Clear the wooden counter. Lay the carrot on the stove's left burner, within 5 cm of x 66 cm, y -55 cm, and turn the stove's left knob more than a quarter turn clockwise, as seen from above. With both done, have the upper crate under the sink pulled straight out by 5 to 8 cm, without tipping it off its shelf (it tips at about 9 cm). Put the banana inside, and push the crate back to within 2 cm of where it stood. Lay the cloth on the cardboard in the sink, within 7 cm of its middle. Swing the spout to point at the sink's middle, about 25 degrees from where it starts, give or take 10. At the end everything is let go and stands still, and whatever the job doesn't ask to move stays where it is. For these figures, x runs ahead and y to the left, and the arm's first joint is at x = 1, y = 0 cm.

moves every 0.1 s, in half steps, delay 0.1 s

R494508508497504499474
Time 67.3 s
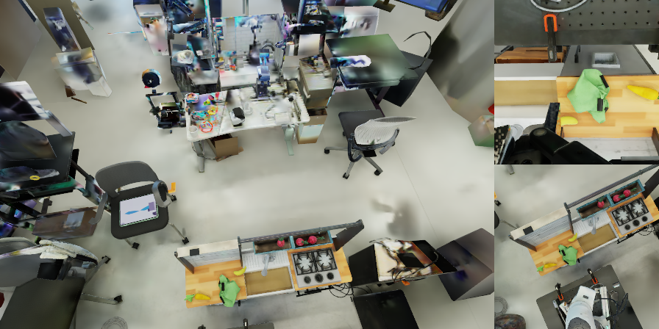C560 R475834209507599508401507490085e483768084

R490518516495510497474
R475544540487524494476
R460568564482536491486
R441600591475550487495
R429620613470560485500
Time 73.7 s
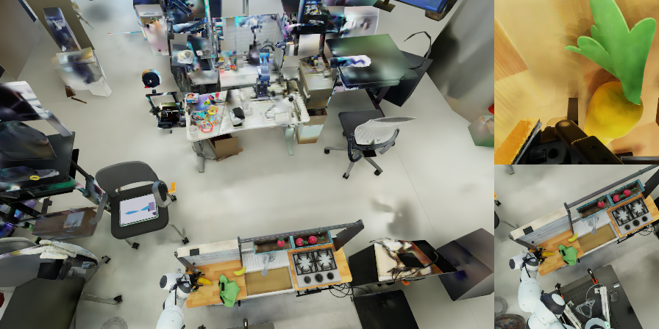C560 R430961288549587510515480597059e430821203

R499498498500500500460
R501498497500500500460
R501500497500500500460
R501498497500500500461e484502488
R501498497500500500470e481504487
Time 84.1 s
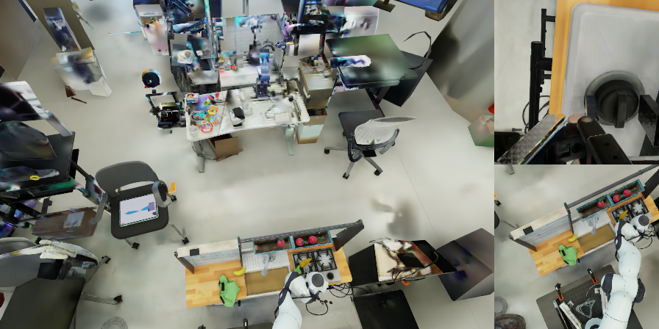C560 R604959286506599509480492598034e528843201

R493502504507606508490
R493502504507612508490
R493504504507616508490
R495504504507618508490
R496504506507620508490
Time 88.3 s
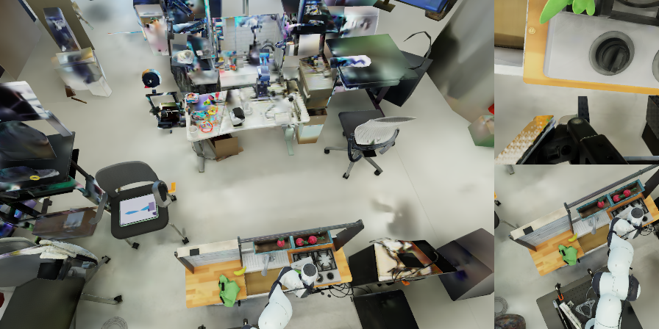C560 R600941280517598489592488536046e516823209

R457452388438420503500
R456452390437420506500
R457452392437422506500
R456450397437422508500
R453450402435424508500
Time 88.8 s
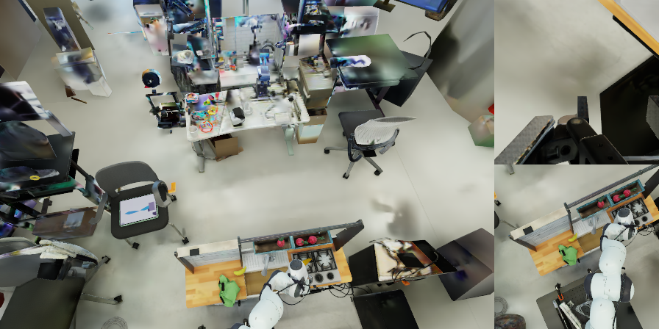C560 R594935266531589467563507578046e506814212

R451448407434424509500
R449448414434424509500
R445446421432426510500
R443446428432428511500
R438444438430428512500
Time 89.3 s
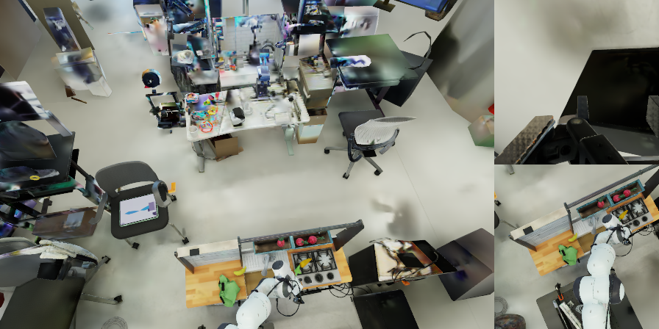C560 R587930257550574454520542589046e494808214

R436444445430430512500
R431444455430430512500
R427444463428430511500
R421446471428432511500
R417448478426432511500
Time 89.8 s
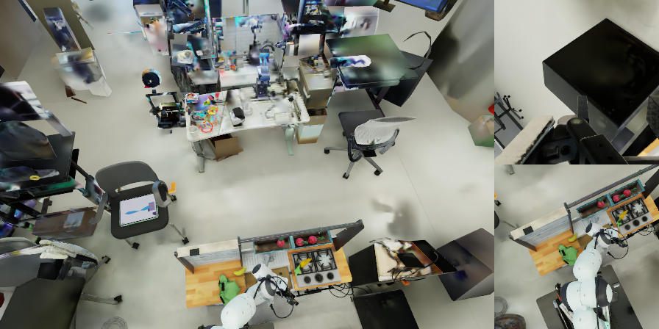C560 R575925255569557456480574564046e480804214

R412454488426434511500
R408458496426436511500
R400464503425436509500
R394470511425436509500
R389476515423436510500
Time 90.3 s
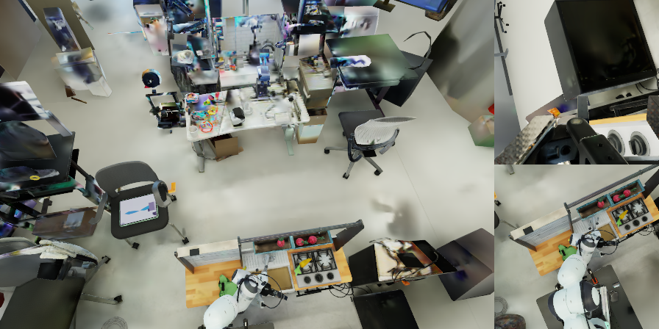C560 R557922260585544470458590514046e466801212

R387482520423438510500
R383488523423438508500
R381494528422438506500
R380502531422438506500
R378510533423438504500
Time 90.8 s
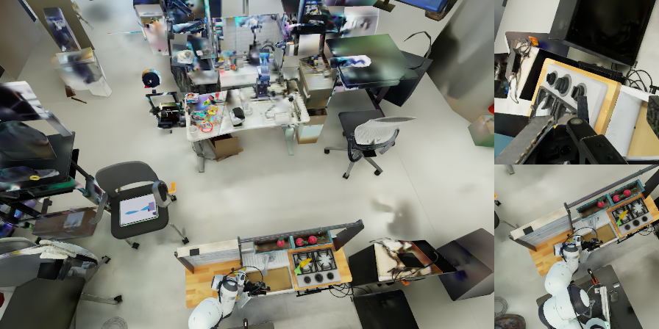C560 R532924269591540490460581456046e455800210

R376516540423438504500
R377522548423438504500
R377532556423438502500
R379542560425436501500
R380556564426436499500
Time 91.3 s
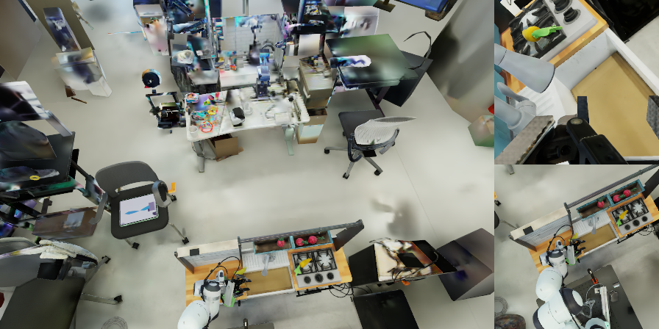C560 R505931279589545510485549414046e449802208

R381568566426436499500
R392574562432442499500
R404574561439446501500
R436562548454458500500
R459548536466470500500
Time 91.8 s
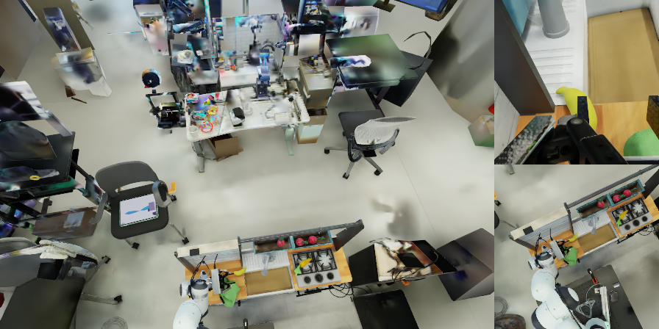C560 R480942290582553524520512403046e446809209

R488532523477482499500
R502520514485490501500
R511512507489496499500
R511508503492498501500
R511506501494498500500
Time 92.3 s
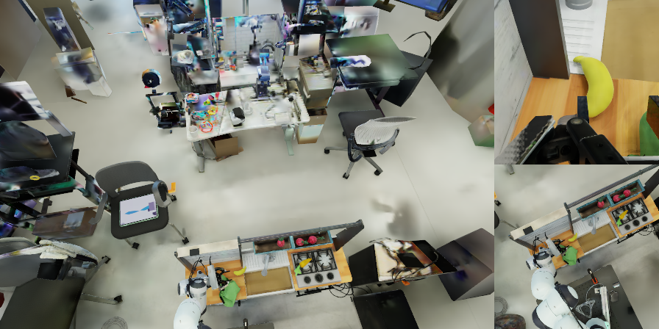C560 R476946293579555526530503405046e446813210

R510506499494498500500
R508506499
R506506498
R504504499
hold
